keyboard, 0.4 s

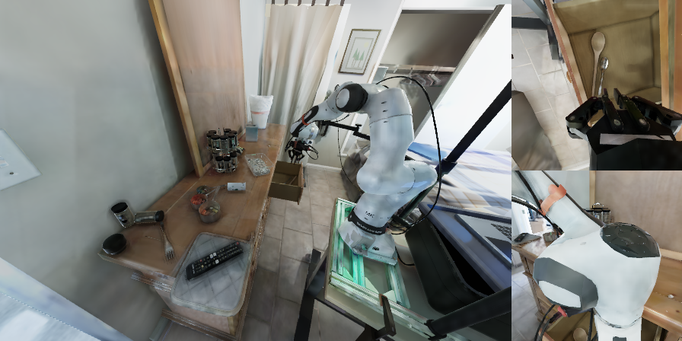R 324 572 1038, -16 98 -8, -89 -11 45, 20. Camera 801, 2 54 84, 100 -4 0

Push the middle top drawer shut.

> d43 f1 s22 i9 q12 j6 x6
